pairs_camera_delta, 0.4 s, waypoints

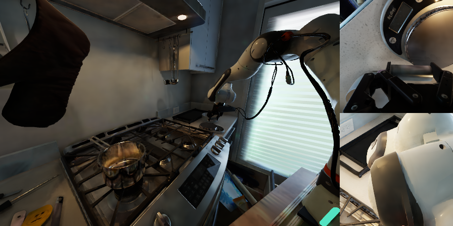R 388 64 1027, -10 84 53, -96 6 -28, 80. Camera 426, 0 -96 -29

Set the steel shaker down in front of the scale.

position x=+76 y=+1 z=+29 rotation rx=+1.2 ry=+31.3 rz=+8.4 grip=-41
